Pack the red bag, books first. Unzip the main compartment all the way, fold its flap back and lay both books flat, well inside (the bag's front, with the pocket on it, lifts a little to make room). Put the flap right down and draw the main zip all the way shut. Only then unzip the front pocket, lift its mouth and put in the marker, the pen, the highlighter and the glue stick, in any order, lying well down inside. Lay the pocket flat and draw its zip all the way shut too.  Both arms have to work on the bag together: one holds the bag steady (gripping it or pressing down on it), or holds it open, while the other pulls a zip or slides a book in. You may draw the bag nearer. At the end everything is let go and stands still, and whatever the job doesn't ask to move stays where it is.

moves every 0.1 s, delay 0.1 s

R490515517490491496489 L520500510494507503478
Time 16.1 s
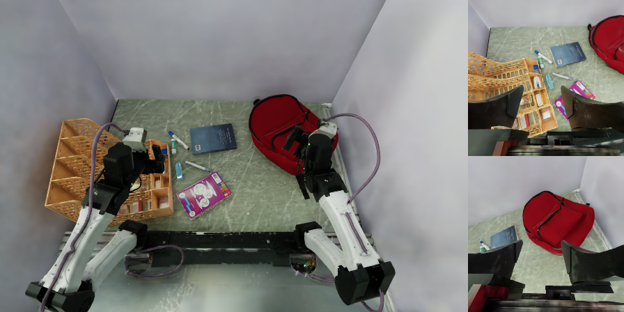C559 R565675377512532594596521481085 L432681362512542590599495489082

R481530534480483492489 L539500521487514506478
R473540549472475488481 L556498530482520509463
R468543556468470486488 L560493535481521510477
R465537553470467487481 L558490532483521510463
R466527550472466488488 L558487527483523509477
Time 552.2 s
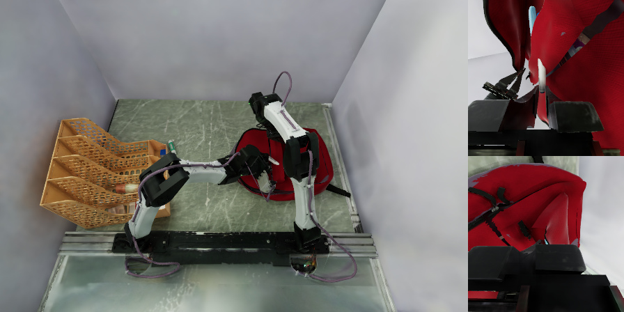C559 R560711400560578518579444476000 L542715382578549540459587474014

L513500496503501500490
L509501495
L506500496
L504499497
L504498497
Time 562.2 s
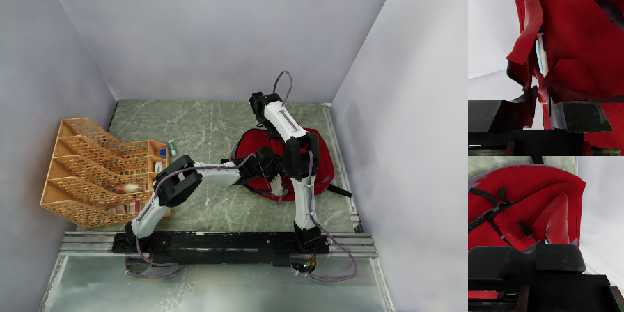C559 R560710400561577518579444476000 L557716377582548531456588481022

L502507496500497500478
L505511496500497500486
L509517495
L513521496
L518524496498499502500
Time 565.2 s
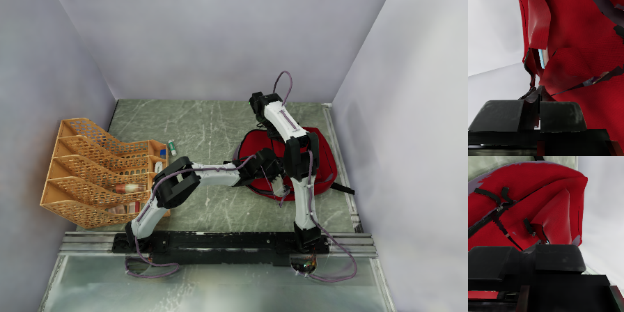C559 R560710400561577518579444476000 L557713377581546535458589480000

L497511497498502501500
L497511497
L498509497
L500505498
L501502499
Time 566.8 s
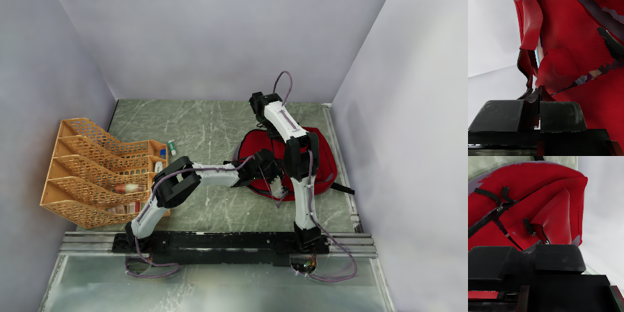C559 R560710400561577518579444476000 L556716376581548533457588480000

L470488493
L470477493
L467468493502500497500
L463467491502501497500
L456470488
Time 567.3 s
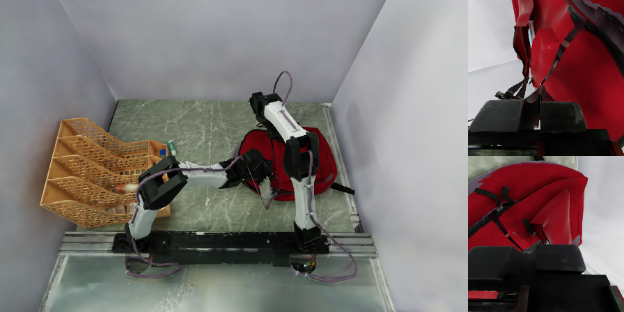C559 R560710400561577518579444476000 L539710372580549534456587478000

L452471487
R492500493499494498500 L444470498497498503500
R484499485498489496500 L437470508493496507500
R479500478497484494500 L428475517486492513500
R473495474499480493500 L421486519479489519500
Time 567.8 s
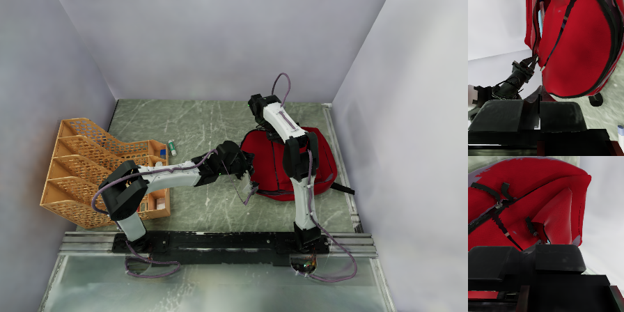C559 R558714397562577517579440484000 L518695375579549538458587474000

R479495480502479493500 L420497515473487522500
R489500487504479492500 L420503512468487523500
R500510496504484493500 L415516507463485522500
R506518502504487494500 L413524504459484521500
R505517507505492497500 L421537499455485519514
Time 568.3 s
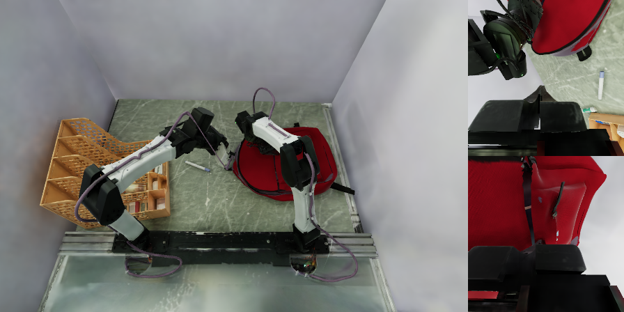C559 R555720389564571528573432506000 L484685390558573537454566441000

R503513508506495499500 L430550495452486518508
R500511509506497504500 L444555488448488517517
R499512507505499506500 L453551483447489515509
R501511506504499507500 L462549480450491513518
R500511506504500507500 L465551475453491511510
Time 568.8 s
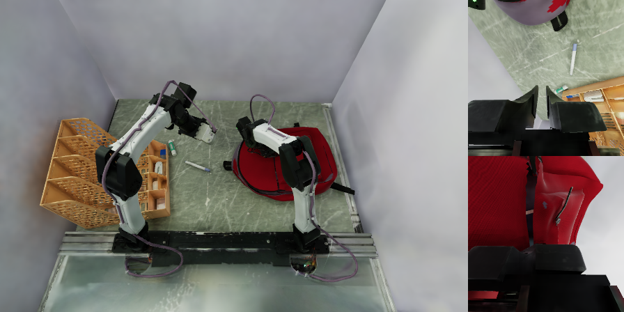C559 R557722391566567533569428508000 L466697397541591510459528414020

R502510506504500507500 L471566468461494510507
R504510507504501507500 L478577467468497508500
R505508507504502507500 L488560470478499505500
R506506507504502507500 L496539480485500503500
R505502505503502507500 L501519490491500501500
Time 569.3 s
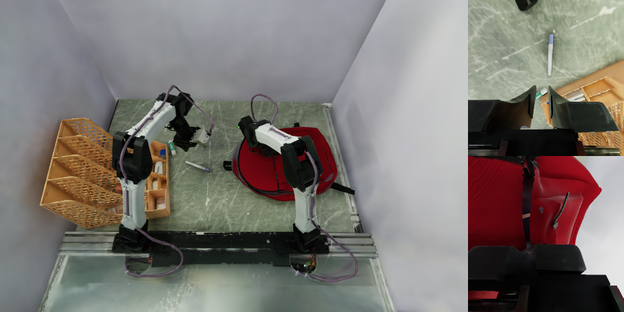C559 R559722393566567534570429507000 L457718391532594484463497407027

R503498504502501506500 L502510492493500500500
R501492503502502507500 L501510490492500500500
R501486504502503507500 L501510489492500501500
R503478508504509510500 L501509490492501501500
R505469512505514512500 L500507491493501501500
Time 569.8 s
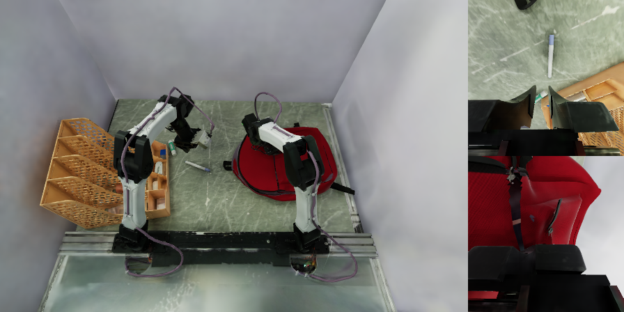C559 R561721395564569533572431505000 L457720391532593482463495407027

R507466514506522514500 L500502493496501500500
R509471512504528515500 L501497496
R507488501499522511500 L501495499
R504500490495515506500 L501496500
R502505482493507502500 L501496501
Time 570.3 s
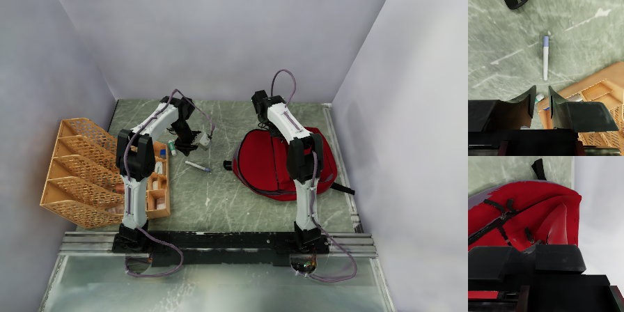C559 R563710403560576524580443481000 L457721389531592477463490408027

R501501486496504501500 L501496502
R500499492498503501500 L501496502
R500499495499503501500 L501496501
R500499496 L500496501
R500499498 L500496501
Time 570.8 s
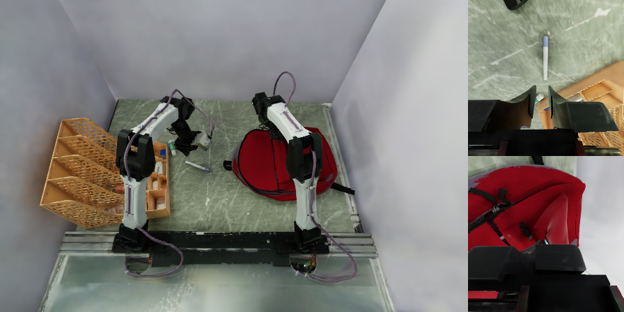C559 R563710400560577520580443480000 L457721389531592477462490408027

L500497501
L500497501
L500497501
L500498501
hold
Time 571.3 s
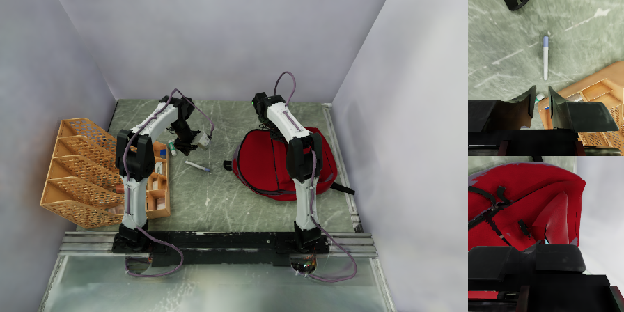C559 R563710400560577519580443479000 L457720389532592479462492408027

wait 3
L496514499497500502500
L492526498494500503500
L490535496492500504500
L488542494491500504500
L487544493490499505500
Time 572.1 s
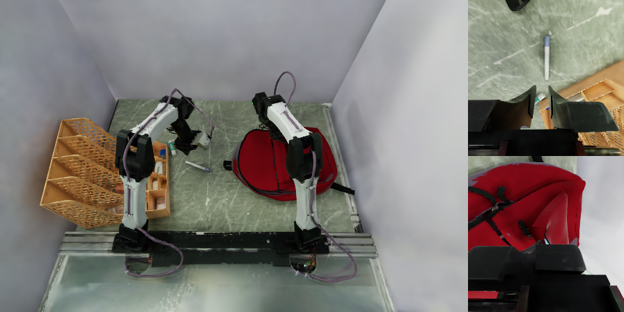C559 R563710400560577519580443479000 L457722389531592478461491408027

L488542494492499504500
L490536495494499504500
L491533495495500503500
L491529496495500503500
L492528496495500503500
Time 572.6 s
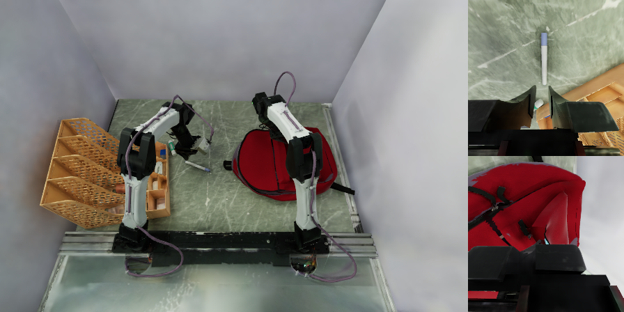C559 R563710400560577519579443479000 L456730389531592475461488409027

L491529495495499503500
L491530493494499504500
L491531493494499504500
L491528494495499503500
L491526494495499503500
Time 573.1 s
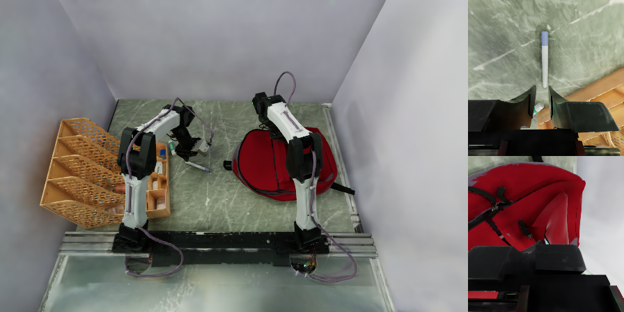C559 R563710400560577519579443479000 L456733388531592475461489409027

L491523494494499504500
L491520495495499503500
L491519495495499503500
L491519495495499504500
L492517494495499503500
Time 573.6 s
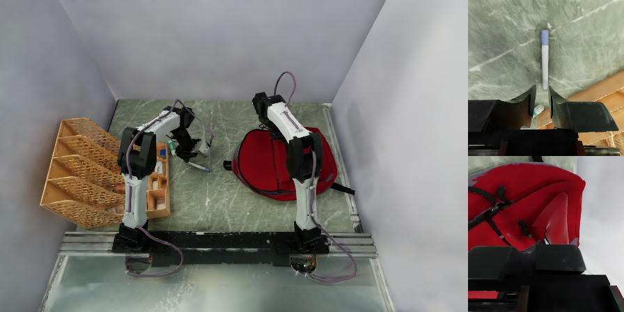C559 R563710400560577519579443479000 L455736388531592474462487409027

L494512495496500503500
L496505497
L496504497
L496504497
L496504497498500502472
L496503497498500502472
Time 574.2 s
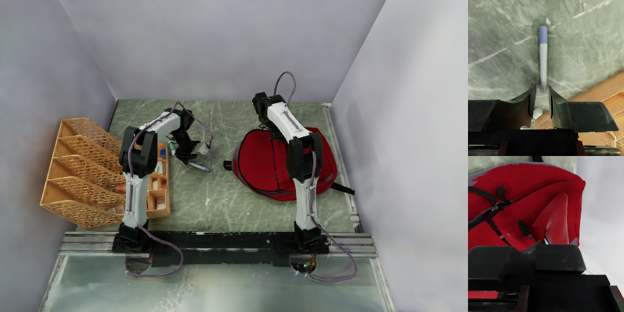C559 R563710400560577519579443479000 L455738387530591472462485409017

L497502497498500502483
L497502498499500502489
L497502498499500502489
L497502498499500502489
L497502497
L497502497
L497502498
L497502498
L497488498
L498474498
L498452497
L501431501
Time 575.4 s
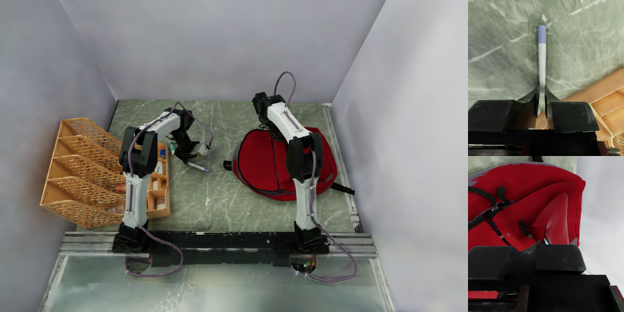C559 R563710400560577519579443479000 L453735386527592470462481409011

L512421495504503494490
L521418484506506490490
L539424464510514481490
L557425454516520472490
L574428446520526464490
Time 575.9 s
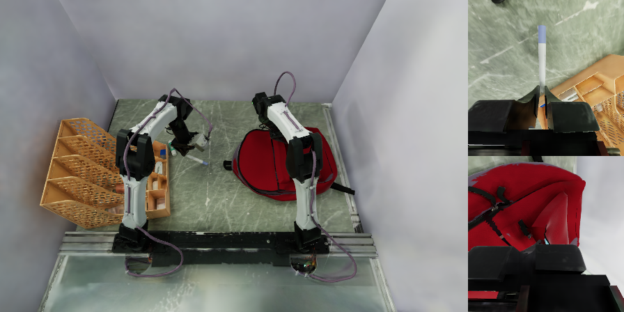C559 R563710400560577519580443479000 L457715382530591473454489412011

L582433448522528459490
L584440458524528457490
L585445464523528456490
L578457480529517461490
L573464495535505465490
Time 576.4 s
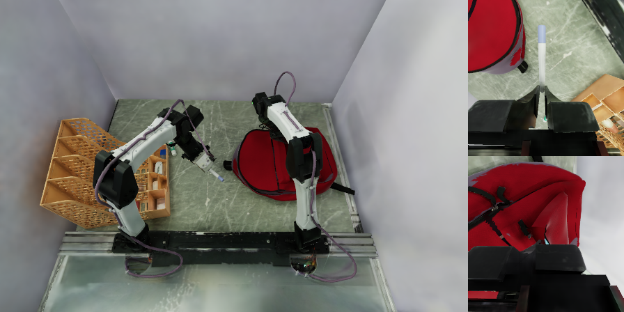C559 R563710400560577519580443479000 L481701362554581477431526433011

L565474513541491469490
L564473529545481470490
L562473545549473471490
L562472553551469470490
L565471556543473472490
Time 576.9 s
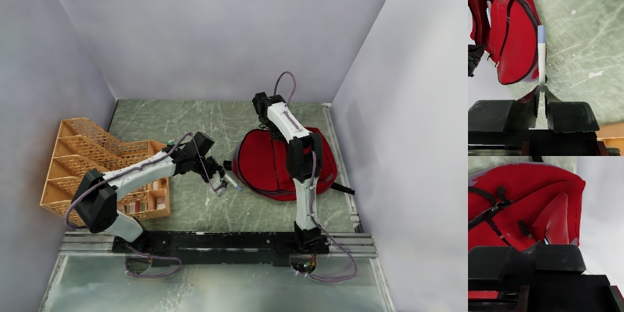C559 R563710400560577519580443479000 L498711363568571518446565446011

L569468557535478474490
L573470555525485477490
L570471548517490480490
L554457538514494481490
L539458522510497483490
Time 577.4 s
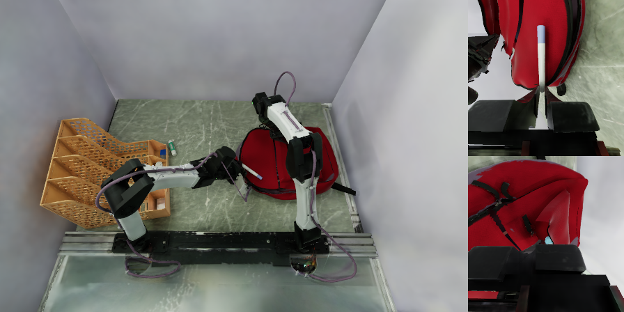C559 R563710400560577519579443479000 L516716377568560542459579454011

L526459509508500485490
L522459504506501486490
L522459503506502486490
L522459503506502486490
L521460503507502487490
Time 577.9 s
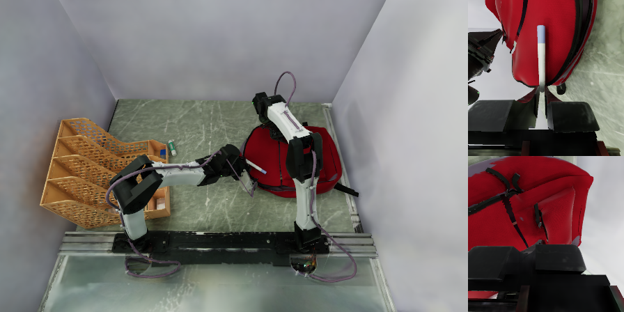C559 R563710400560577519579443479000 L517715379568558544462580454011

L520463503507502488490
L511474502504502491490
L502487501502501495490
L499493500
L497496500
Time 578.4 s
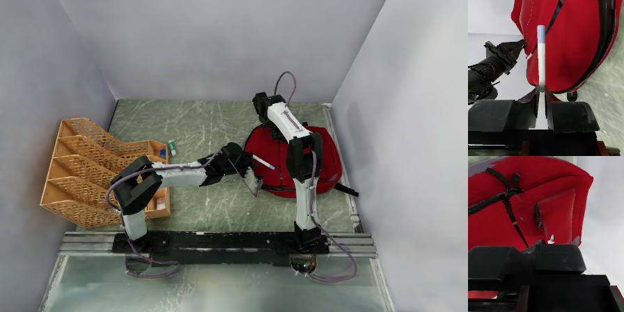C559 R563710400560577519579443479000 L524707379576548545470586459011

L496499500
L495503500
L495506501
L495507501
L496507501
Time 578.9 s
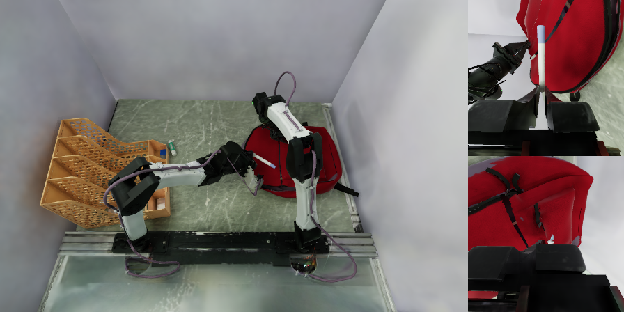C559 R563710400560577519579443479000 L524705379577546545471587460011

L496507500
L497506499
L498505499
L499503499
L499502500
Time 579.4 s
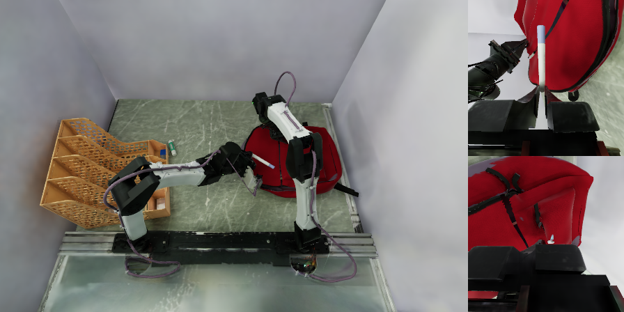C559 R563710400560577519579443479000 L523706379576547545470587460011

L500502500
L500502500
L500502500
L494502493
L488501487
R494507494499493496500 L483500481
R489514488497485492500 L483494479
R489522485496481488500 L487491482
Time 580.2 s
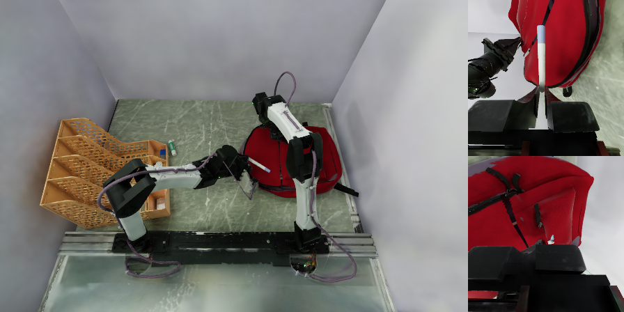C559 R563716397563576518578439487000 L516708374575549544468585458011

R485517487499479488500 L490492484
R490508500505485493500 L495494492502501499490
R497507507508492498500 L500496496503503500490
R498511509507496503500 L503497500504505500490
R499514508506498504500 L505498499504507501490
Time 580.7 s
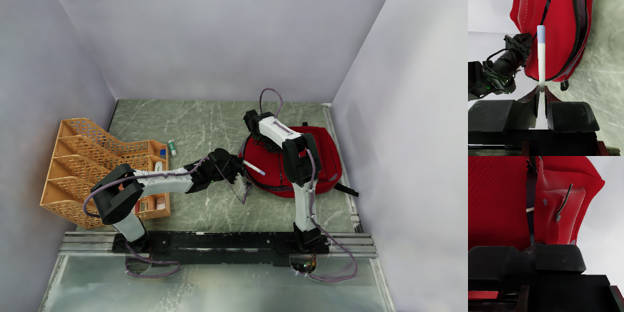C559 R563721394569568526570429502000 L514706371576549544468586459011

R499513507505499506500 L505498501504508501490
R499512507505500507500 L505498503504508501490
R500512507504500508500 L505498504504508501490
R502511507504501508500 L506499504504508501490
R503510508505501508500 L513500508503507500490
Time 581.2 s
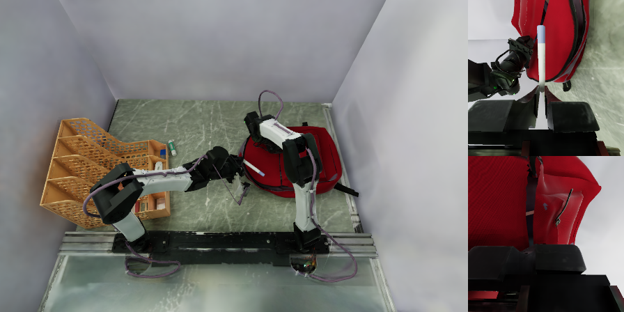C559 R565722395569567528569428503000 L514706372578548539464587465011

R504509507505502508500 L519501513502505500490
R504504507504502508500 L525501518502504500490
R502500506504502508500 L528501521
R501495505503502508500 L527501522
R500489506503502508500 L527503522
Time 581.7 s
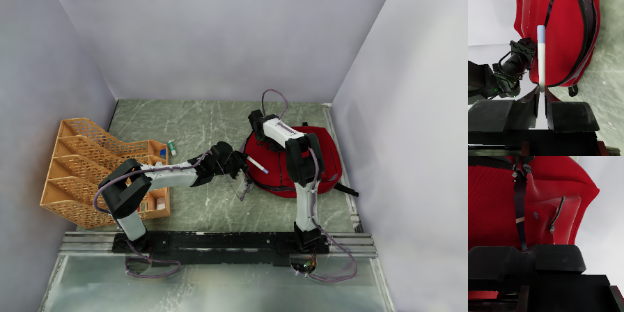C559 R567722397569567528570428502000 L520705377580547538464587468011

R502480509505508510500 L526504521
R506471512506514512500 L526506521
R509466515508523514500 L519507515
R513471512506529515500 L512507509
R510488501501523511500 L506506504
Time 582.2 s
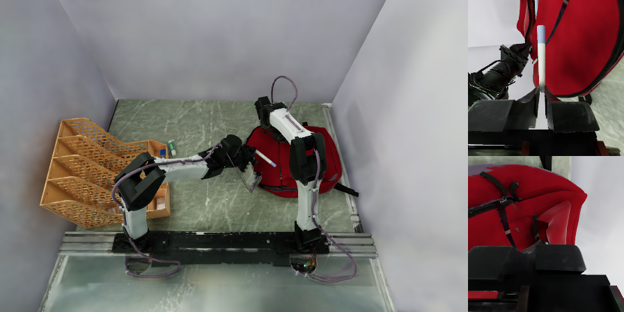C559 R570711406564573526577439482000 L527706384580547538464588468011

R506500490496515507500 L506506502
R501504483494508504500 L506505503
R501501487496505502500 L506504503
R499499493499503502500 L505504503
R499499496 L503503502
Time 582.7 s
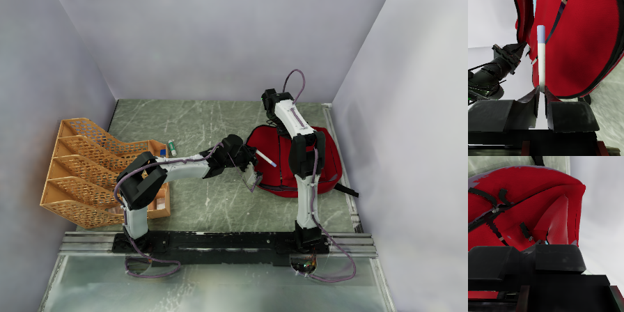C559 R571711404562577516578442474000 L528707384580548537463587468011

R499499498 L502502501
R499498499 L501500500
R499498500
R500498501
R500498501
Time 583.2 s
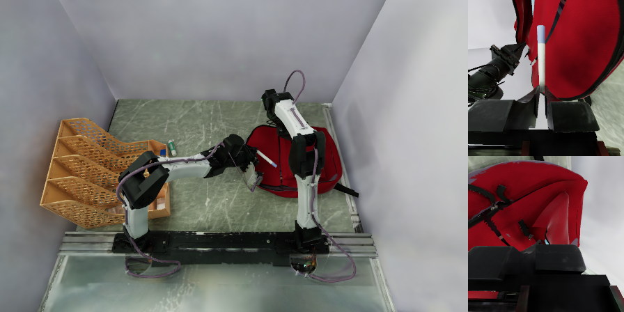C559 R571711403562578514578443473000 L528707384580548537462587468011

R500498501
R500498502
R500498501
R500498501
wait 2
L512503501
L525507502502501501490
L537511502503501502490
L540516500504501503490
L540516496504501503490
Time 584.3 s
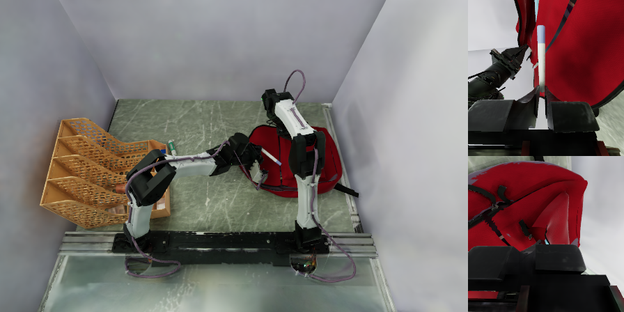C559 R571711403561578515578443473000 L537709386580547536462588470011

L537514496504500503490
L535511498504499503490
L533510498504499503490
L523508499503498503490
L518509498502498503490
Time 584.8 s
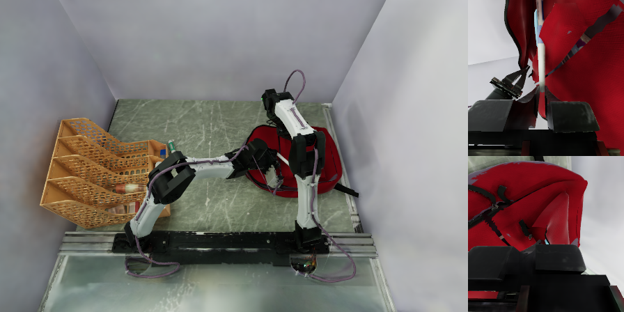C559 R571711403561578515578443473000 L552713385581546536460588475011

L515509497501498503490
L516508497501498502490
L512508497
L510508496
L508508496
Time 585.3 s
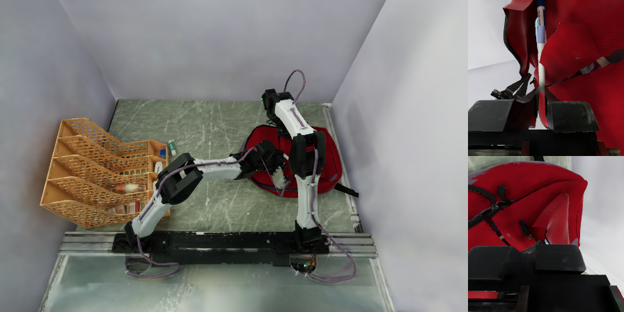C559 R571711403561578515578443473000 L557714384581547536459588476011

L508506497
L509506496
L509507495
L509507496
L506507496
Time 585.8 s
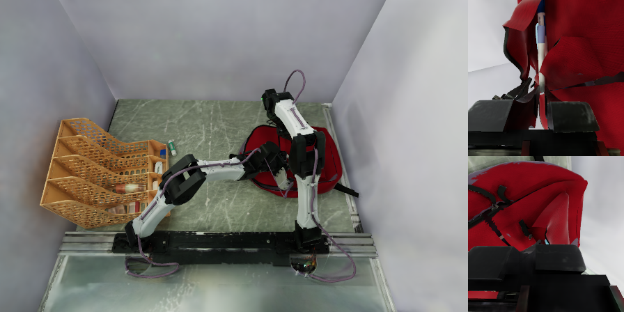C559 R571711403561578515578443473000 L561715384581547536459588477011

L502506497
L500505497499497501490
L500504497
L500504498
L500504498
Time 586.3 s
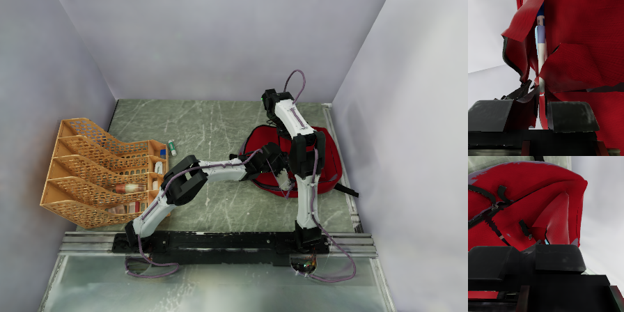C559 R571711403561578515578443473000 L562715384580547537459588477011

L500504497
L500504498
L500503499
L499503500
L499502501
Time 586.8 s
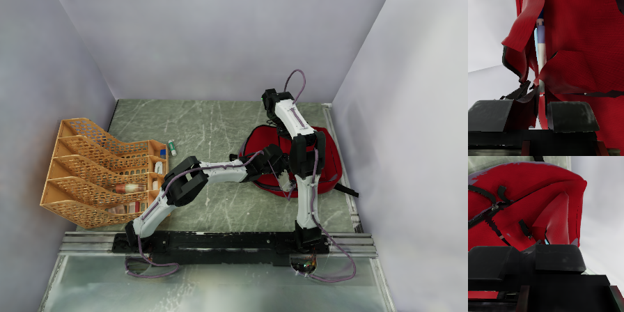C559 R571711403561578515578443473000 L562716383579548537459588475011

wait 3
L509503497
L516505496
L517505496499500500490
L517505494498500499490
L514502494497499499490
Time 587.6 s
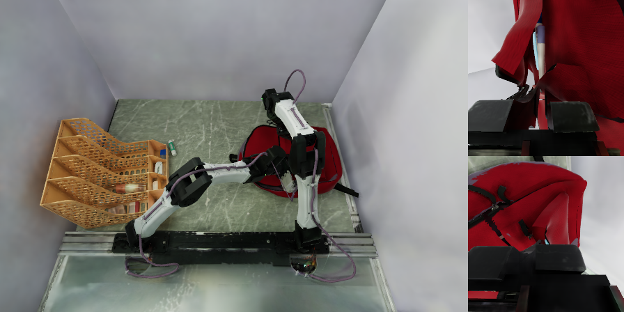C559 R571711403561578515578443473000 L566719382579548537458587475011

L513499497498499498490
L509498499
L507499499498499499490
L507500498
L509499498498499499490
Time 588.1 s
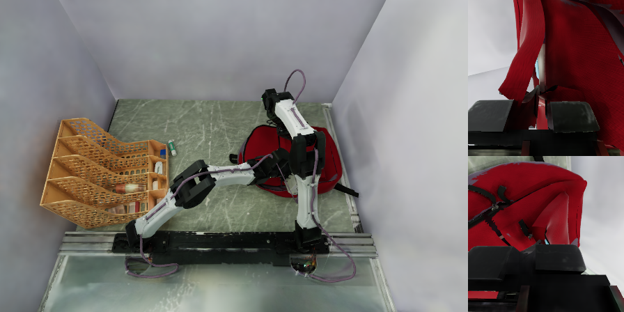C559 R571711403561578515578443473000 L570719381580548536460587473011

L510499496
L508500496498499499490
L505500497
L504499498
L504499498
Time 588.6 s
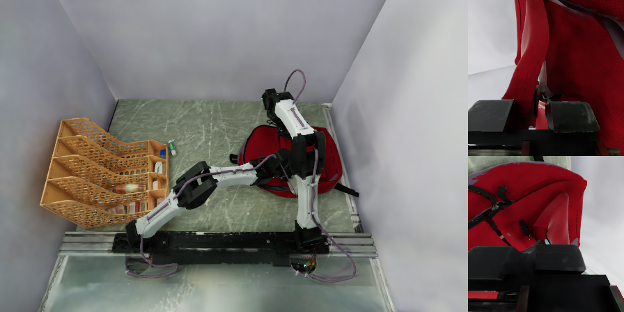C559 R571711403561578515578443473000 L572720380579548537461587470011

L504499498
L503499498
L502499498
L501499498
L501499498
L501499498
L501499498
L501499498
L501499499
L501499499
L501499499
L501499499
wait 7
L500500499500501500514
L499500498500501500508
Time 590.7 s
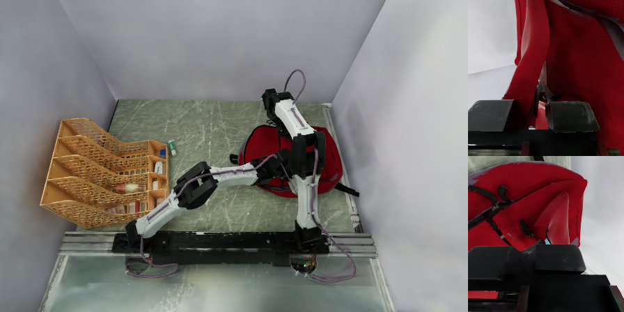C559 R571711403561578515578443473000 L572719380580548537461587470015

L499500498500501500507
L497502499
L491501498
L484500497
L476497496
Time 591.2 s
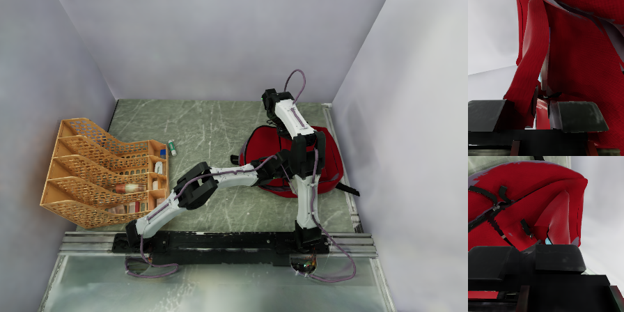C559 R571711403561578515578443473000 L572719379581545537463589472018

L469495496498500502500
L465493500498499503500
L466491503498499503500
L468491507498498502500
L469491511498497502500
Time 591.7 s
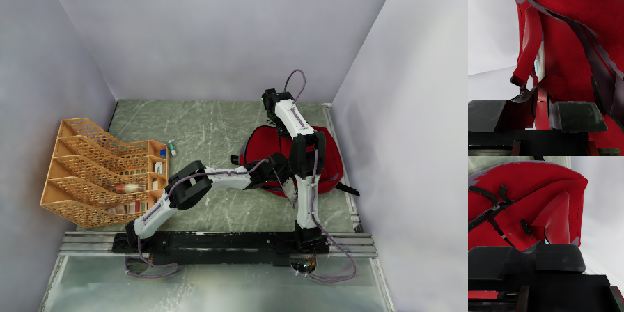C559 R571711403561578515578443473000 L566718374582546534462588473017

L470492514499496502500
L471492516499496502500
L472492516499496502500
L473493516499496503500
L474493516499496503500
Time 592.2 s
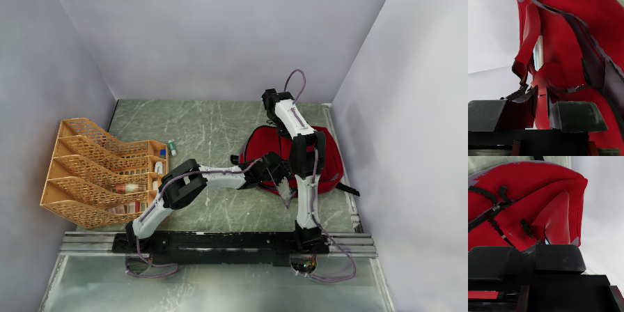C559 R571711403561578515578443473000 L561717375582546534462588472017

L475492514499496502500
L478491512500497502500
L482486512
L486481512
L487480513
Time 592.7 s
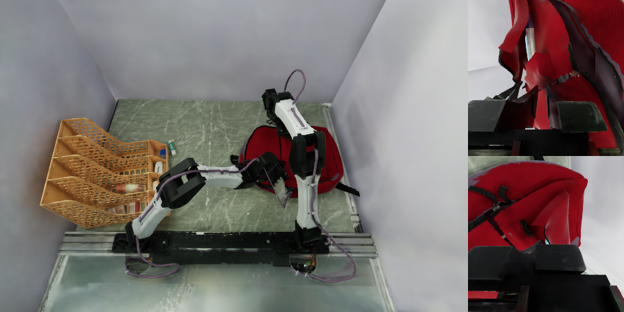C559 R571711403561578515578443473000 L558719375580549534460587470017

L487481513
L487481513
L488483512
L492490507
L496500501
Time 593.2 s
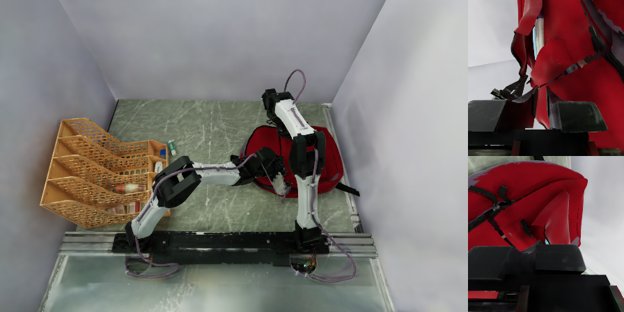C559 R571711403561578515578443473000 L555712379581546537463588471017

L499509497
L500511496
L501508497
L502505498
L503505498
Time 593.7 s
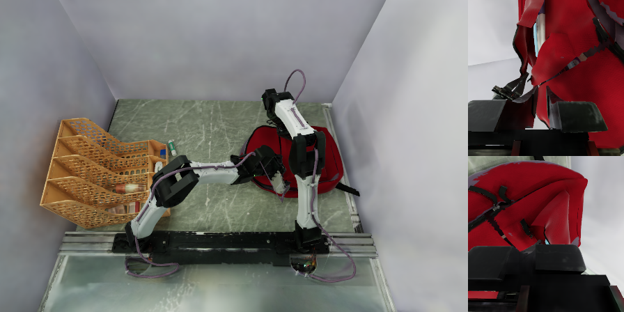C559 R571711403561578515578443473000 L554713379580548537461587470017

L503504498
L502505498
L502504499
L501504500
L501504500
L501504501
L501504501
L501504501
L501503501
hold
L501497501
L501496501
